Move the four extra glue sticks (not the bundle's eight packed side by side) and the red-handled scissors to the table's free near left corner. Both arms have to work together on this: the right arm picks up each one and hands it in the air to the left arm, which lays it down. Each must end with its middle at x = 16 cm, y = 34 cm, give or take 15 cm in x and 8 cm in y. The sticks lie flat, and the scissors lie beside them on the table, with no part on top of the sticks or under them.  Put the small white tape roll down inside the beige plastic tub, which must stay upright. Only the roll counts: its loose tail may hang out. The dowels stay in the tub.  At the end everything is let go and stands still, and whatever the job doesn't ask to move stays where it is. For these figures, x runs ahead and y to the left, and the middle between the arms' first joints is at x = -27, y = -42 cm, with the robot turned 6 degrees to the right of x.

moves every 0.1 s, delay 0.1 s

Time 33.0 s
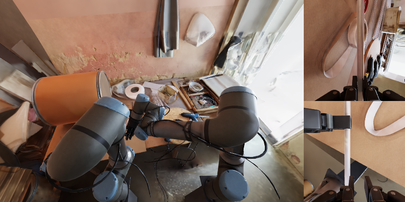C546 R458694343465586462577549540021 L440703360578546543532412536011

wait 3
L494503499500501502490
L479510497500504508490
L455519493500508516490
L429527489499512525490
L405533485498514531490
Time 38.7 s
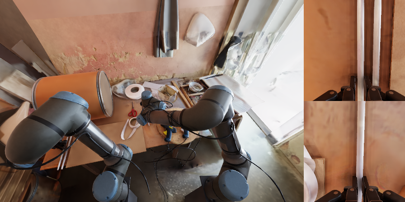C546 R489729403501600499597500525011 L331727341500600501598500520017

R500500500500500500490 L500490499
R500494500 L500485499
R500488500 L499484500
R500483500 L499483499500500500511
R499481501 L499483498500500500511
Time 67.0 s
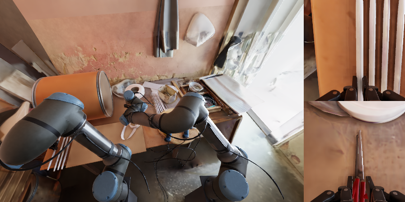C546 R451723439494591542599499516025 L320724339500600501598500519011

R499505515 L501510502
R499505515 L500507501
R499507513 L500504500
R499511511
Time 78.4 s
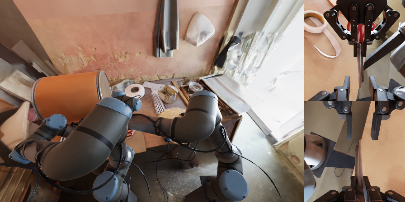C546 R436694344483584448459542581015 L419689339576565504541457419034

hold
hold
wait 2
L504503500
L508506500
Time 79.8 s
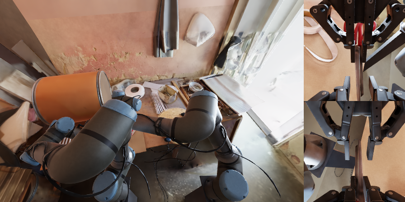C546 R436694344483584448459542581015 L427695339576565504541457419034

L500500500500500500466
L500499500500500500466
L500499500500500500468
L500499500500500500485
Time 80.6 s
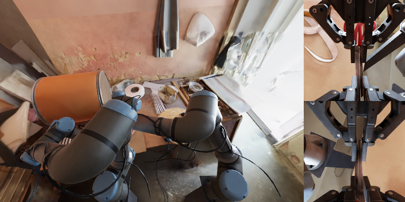C546 R436694344483584448459542581015 L427695339576565504541457419012

R501499501500500500523
R500500501500500500515
R501496503
R502493505
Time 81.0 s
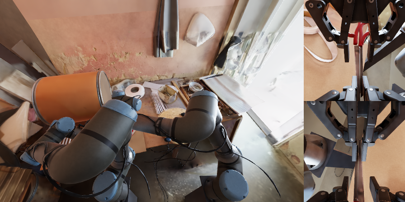C546 R436694344483584448459542581038 L427695339576565504541457419012

R503492506
R502491506
R502492506
R502492505
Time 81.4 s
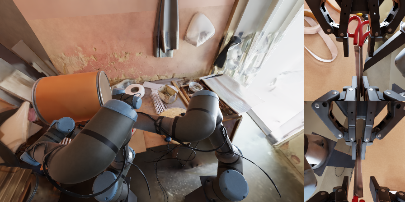C546 R437691346483584448459542581038 L427695339576565504541457419012

R502494505
R503491506 L496496498
R503488508 L492493496
R503491506 L493494496
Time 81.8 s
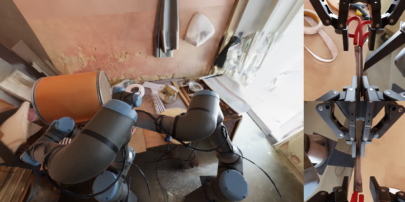C546 R437688347483584448459542581038 L426694339576565504541457419012

R502491507 L493494496
R503490507 L491493496
R502491506 L492494496
R502497503 L497498498
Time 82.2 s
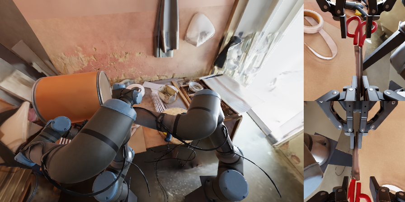C546 R438684350483584448459542581038 L423692337576565504541458419012

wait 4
L497501501500499500490
L490505504500496502490
L478512508500491504490
L465518512500487506490
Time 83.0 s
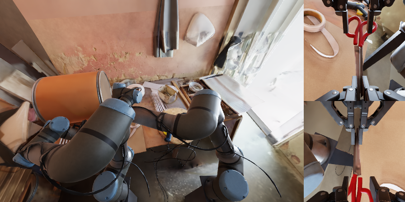C546 R438684350483584448459542581038 L420693338574567507545459421012

L453523514500483507490
L443526515500479509490
L434528514500476510490
L427529511501473510490
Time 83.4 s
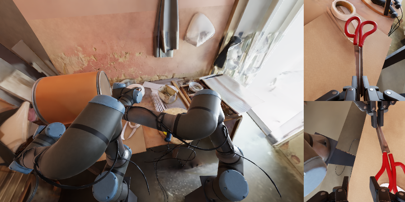C546 R438684350483584448459542581038 L403701342565573522564464432012

L420528507501472510490
L415527501502470510490
L413525495502469510490
L413522488503469510490
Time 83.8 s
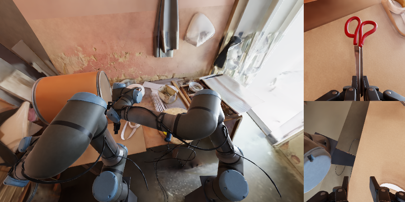C546 R438684350483584448459542581038 L370712343539580545590476464012

L415519483504469510490
L419515477505471510490
L425511473505472509490
L432508470505474508490
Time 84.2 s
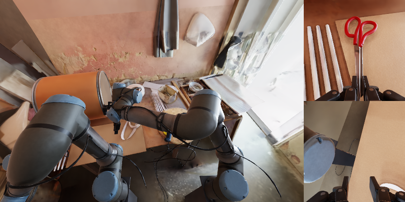C546 R438684350483584448459542581038 L344717337513581557599488495012

L440505469505476507490
L448504469505479507490
L458502472505483506490
L467501476504487505490
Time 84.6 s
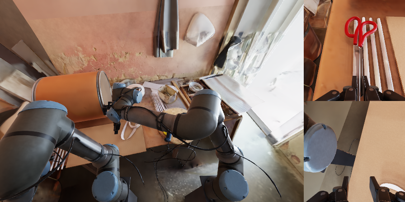C546 R438684350483584448459542581038 L322719325488577562597497524012

L477500482503490503490
L486500488502494502490
L494500495501497501490
L498500499
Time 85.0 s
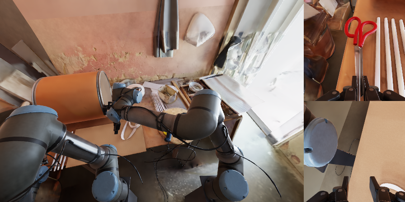C546 R438684350483584448459542581038 L315719319477574563594500535012

hold
hold
hold
R503506504502501499500
R511522516507502496500
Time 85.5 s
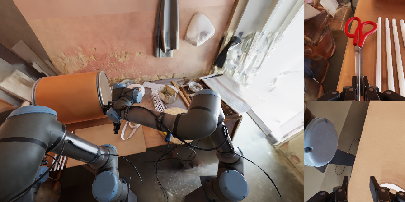C546 R438684350483584448459542581038 L315719319477574563594500535012

R523542534515504492500
R534556550521506489500
R542561559526508488500
R546556562527509488500
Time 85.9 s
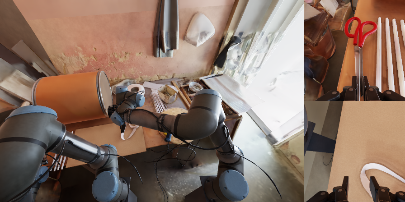C546 R447699363490594467467528590038 L314719319477574563594500535012

R545546558526509490500
R539533549521508492500
R526519532514505495500
R511508514506502497500
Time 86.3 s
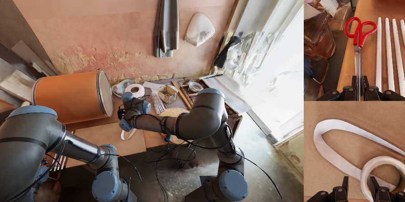C546 R462715383499600497479503598038 L314719319477574563594500535012

R502502503
hold
hold
hold
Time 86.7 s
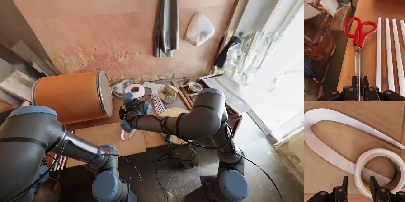C546 R464716385501600500480500598038 L314719319477574563594500535012

R499506499 L500504504
R499512499 L499507508
R499516498 L499510511500499500490
R499517497 L500510510
R499515498 L500510510
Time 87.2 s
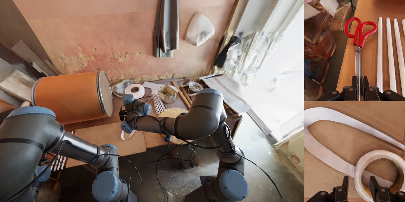C546 R463720385501600500480500598038 L314721321476574562594500535012

R500514498 L500510511500499500490
R500511499 L500511509
R501509499 L501512506
R500505499 L501511502
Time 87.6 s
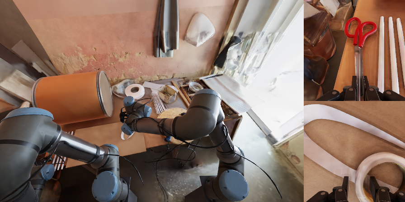C546 R463724385501600500480500598038 L313725325475574562593500537012

R500503499 L501508501
R500502499500500500463 L501504500
R499502499500500500463 L501502500
R499501499500500500463 L501500500500500499514
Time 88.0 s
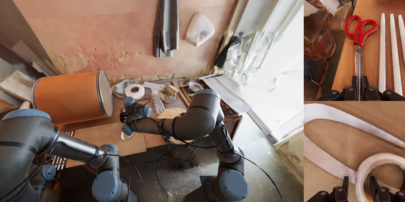C546 R463725385501600500480500598030 L313727325475574562593500537012

R499501499500500500478 L501499500500500499513
R500501500500500500486 L501499500500500499513
R500501500500500500486
R500496500500500500486
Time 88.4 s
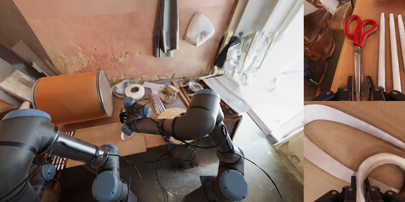C546 R463725385500600500480500598014 L314727325476575562593499537025

R500490500
R500486500 L500494499
R499483501 L501489497
R499483500 L501485496
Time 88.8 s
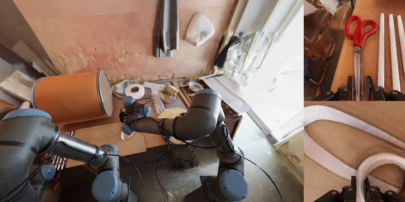C546 R463722384501600500480500598014 L314726325476575562593499537025

R499483500 L501486495
R499483500 L501486495
R499483501 L501485495
R499482501 L501485495
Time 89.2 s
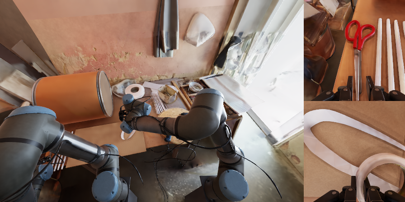C546 R463717384501600500480500598014 L314721324476575562593499537025

R499483501 L501485495
R499483501 L500486495
R500483501 L500485495
R500488500 L500491497
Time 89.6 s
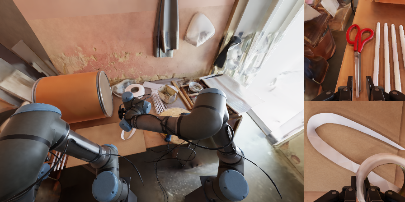C546 R463712384501600500480500598014 L315716322476575562593499537025

R500493500 L500495498
R499497501
R499497501
R499497501
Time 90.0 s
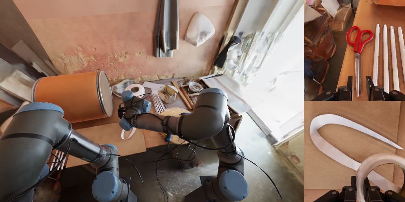C546 R463710384501600500480500598014 L315714322476575562593499537025

hold
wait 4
R502499505
R507496518500498500490
R515492537500496500490
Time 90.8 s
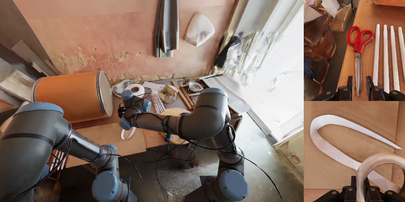C546 R463709386500600500479500598014 L315714321476575562593499537025

R526490556500493500490
R537488572500491500490
R549485583500489500490
R560483590500489500490
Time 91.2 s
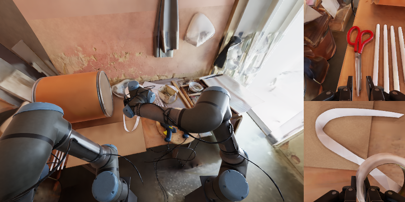C546 R473704407500600500471499596014 L315714321476575562593499537025

R572481592500488499490
R582481591500488499490
R589481585500487499490
R593482576500488500490
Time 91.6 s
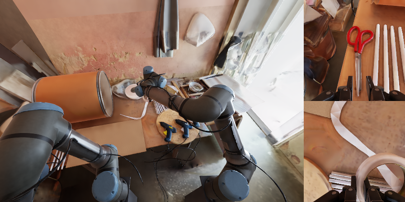C546 R499696440500600501456499590014 L315714321476575562593499537025

R592483566499488500490
R587486554499490499490
R575489542499492499490
R559493529500494499490
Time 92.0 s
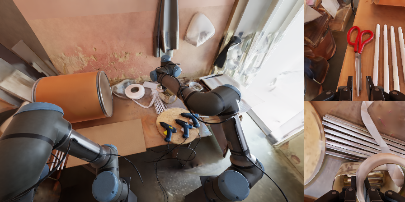C546 R531689464500600500444500583014 L315714321476575562593499537025

R537497518500496500490
R516501507
R504503502
R500503500
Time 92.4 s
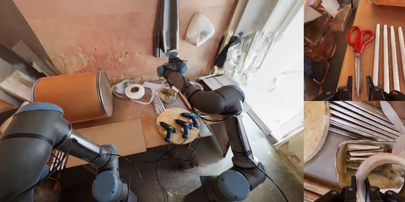C546 R543687470500600501440499580014 L315714321476575562593499537025

R500503500
R500503500
R500503500
hold
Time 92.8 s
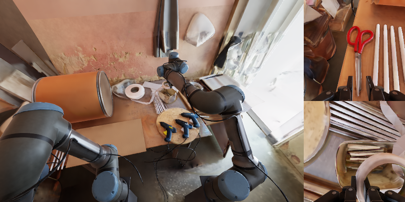C546 R543688470500600500440500580014 L315714321476575562593499537025

hold
hold
hold
hold
